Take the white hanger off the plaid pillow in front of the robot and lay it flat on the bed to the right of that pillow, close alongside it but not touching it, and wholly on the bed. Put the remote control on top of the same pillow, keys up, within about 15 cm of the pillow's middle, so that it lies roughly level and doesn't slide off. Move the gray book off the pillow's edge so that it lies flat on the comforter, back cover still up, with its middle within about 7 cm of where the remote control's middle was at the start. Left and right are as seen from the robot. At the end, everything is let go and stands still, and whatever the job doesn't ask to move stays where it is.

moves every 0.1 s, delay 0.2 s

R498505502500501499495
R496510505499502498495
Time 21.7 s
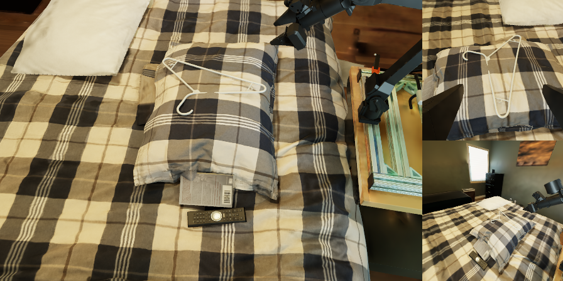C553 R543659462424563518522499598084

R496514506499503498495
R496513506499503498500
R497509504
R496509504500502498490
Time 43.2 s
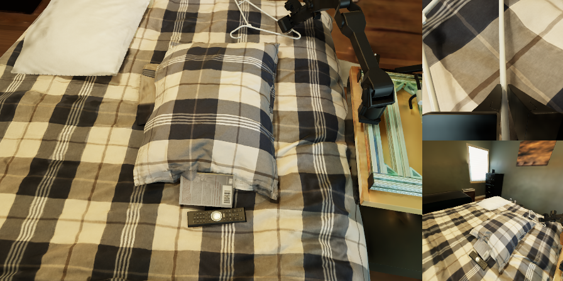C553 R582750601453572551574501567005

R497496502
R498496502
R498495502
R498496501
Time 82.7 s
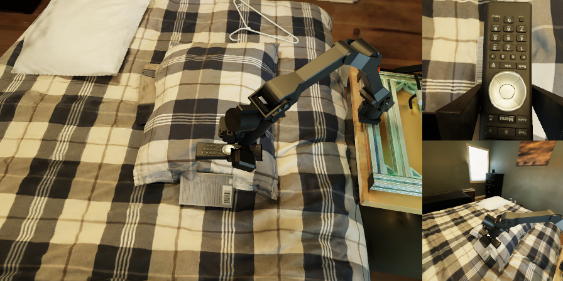C553 R511708393454589502502498600045

R498493512
R498494513
R497494513
R497494514
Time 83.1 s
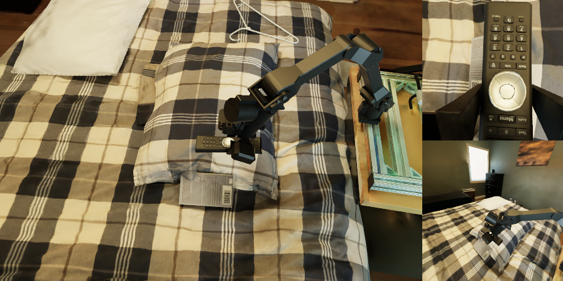C553 R511706398454589502502499600045

R497494514
R497493514
R498494512
R498494512
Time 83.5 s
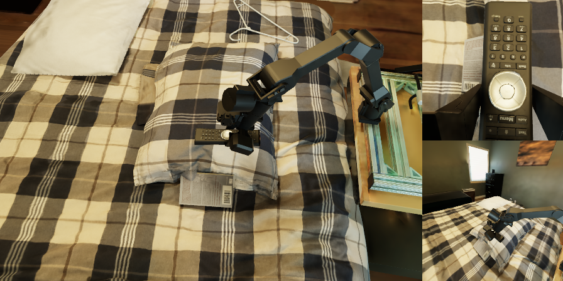C553 R510705404454589502502499600045

R497494513
R497495513
R497494513
R497495513
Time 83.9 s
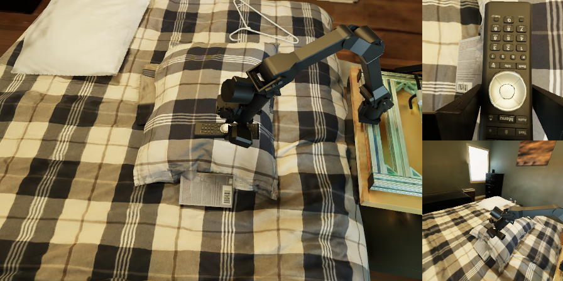C553 R510705409454589502502499600045

R497494514
R497495514
R497495512
R497495512
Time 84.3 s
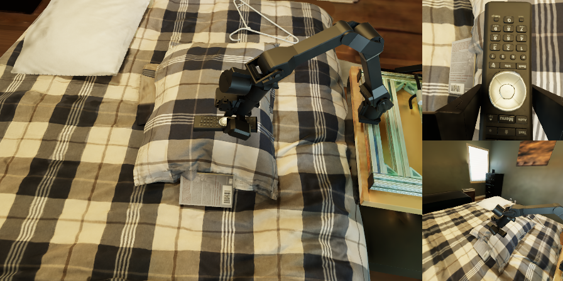C553 R509704415454589502502499600045

R498495513
R497494514
R497495514
R497495513
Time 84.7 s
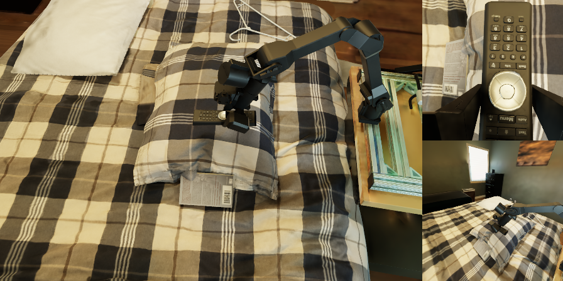C553 R508704421454589502502499600045

R497494514
R497494514
R497494513
R497495512
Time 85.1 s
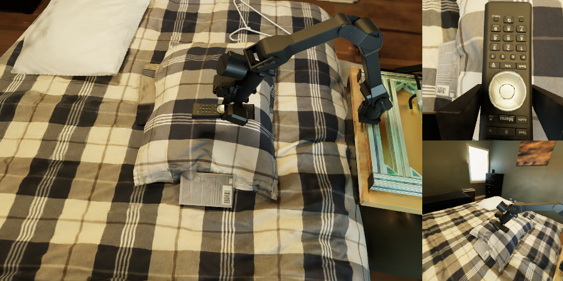C553 R508703427454589502502499600045

R497494513
R497494514
R497495514
R496495515
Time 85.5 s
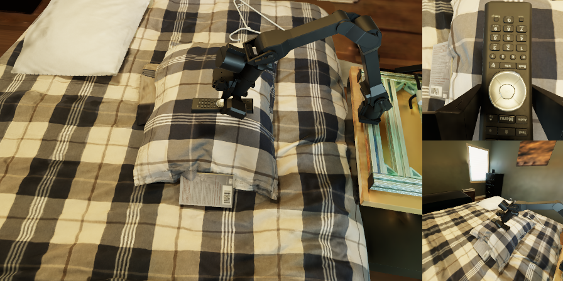C553 R507703432454589502502499600045

R496494514
R496494514
R497496513
R497496512
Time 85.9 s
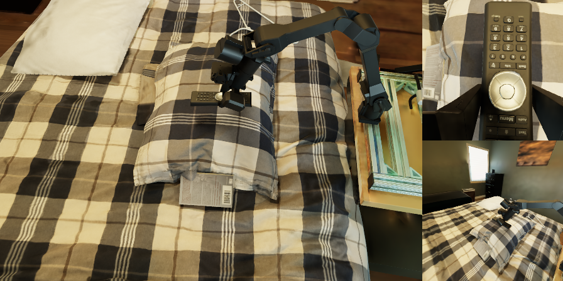C553 R506702438454589501502500600045

R498496513
R497496514
R497496514
R497496514
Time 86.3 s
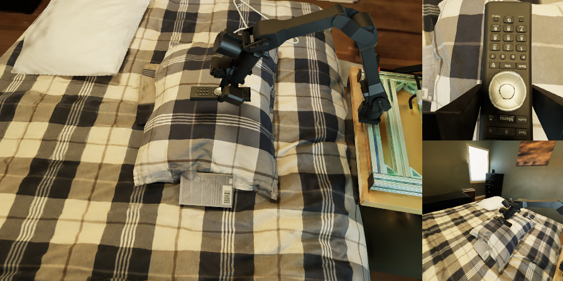C553 R506702444454589501502500600045

R497496514
R497497514
R497496513
R497497513
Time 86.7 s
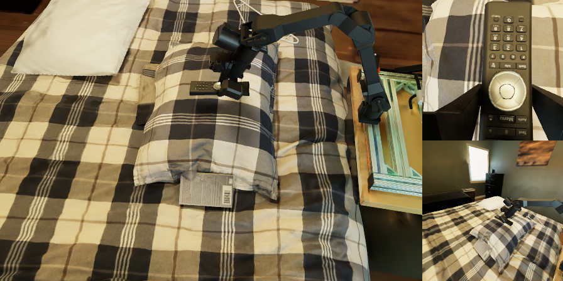C553 R505702450454589501502500600045

R496499513
R497500514
R497500514
R497500514
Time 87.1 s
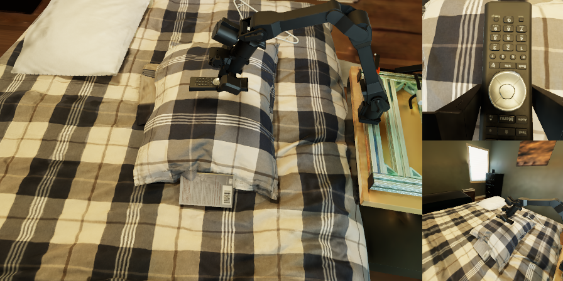C553 R505703455454589501502500600045

R497500513
R496498511
R497500511
R497502511
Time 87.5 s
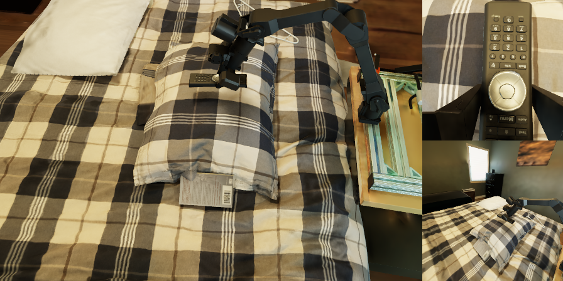C553 R504704461454589501502500600045

R497503511
R497502510
R497501510
R497501508
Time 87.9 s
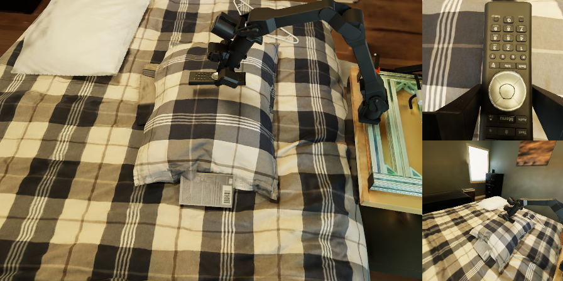C553 R504707465454589501502501600045

R498500506
R498500505
R498501504
R497501504
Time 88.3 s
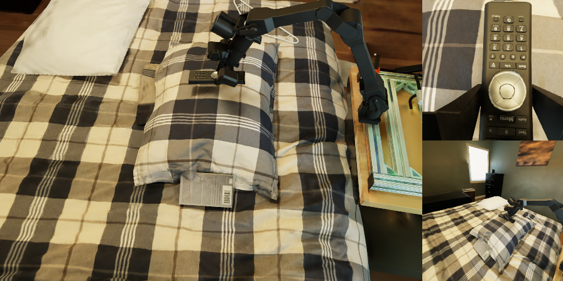C553 R503708468454589500502501600045

R498501504
R498499504
R499499503
R499500502
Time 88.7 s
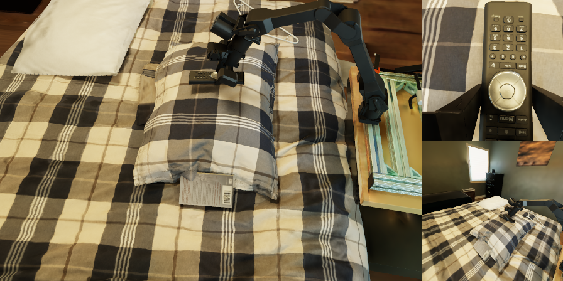C553 R503710470454589500502501600045

R498500503
R497499502
R498499503
R498499503
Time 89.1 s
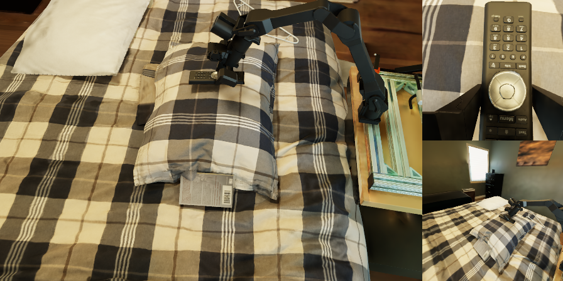C553 R503712472454589500502501600045

R499499504
R499499503
R498500503
R497500503
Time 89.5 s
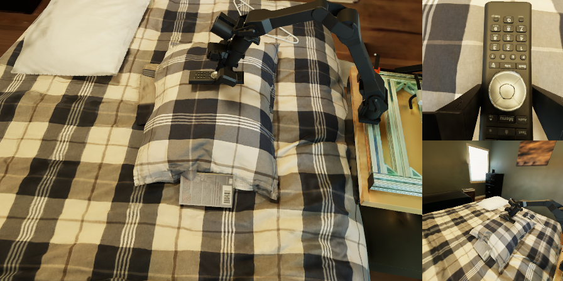C553 R503713473454589500502501600045

R498499501
R498496501
R498496500
R498495500
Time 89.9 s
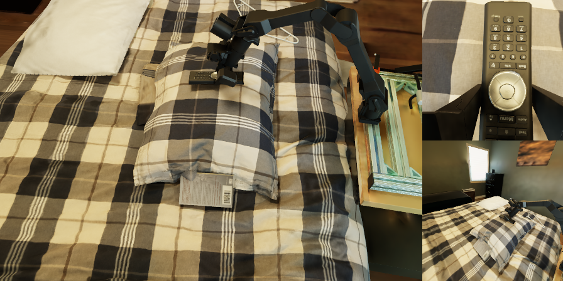C553 R503714474454589500502501600045

R498495500
R498496500
R499496500
hold
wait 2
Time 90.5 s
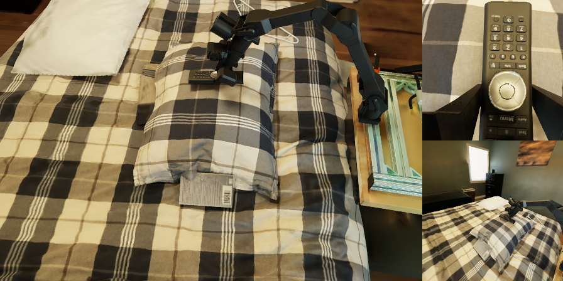C553 R503713474453589500502501600045

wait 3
R500501499
R500504501
R500505501
R500505500
R500506500
